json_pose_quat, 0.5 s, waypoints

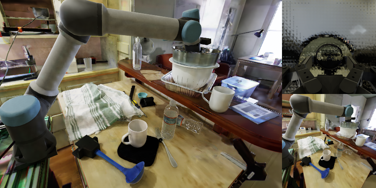R 801 -155 272, 31 -7 -95, -21 -98 0, 74. Camera 103 -602 495, 53 71 -46, 82 -58 5
{"arm": {"position": [0.801, -0.155, 0.272], "rotation": [0.018, 0.981, -0.104, 0.161], "gripper": 0.074}}

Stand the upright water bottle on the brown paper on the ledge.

{"arm": {"position": [0.752, -0.159, 0.399], "rotation": [0.017, 0.982, -0.104, 0.156]}}
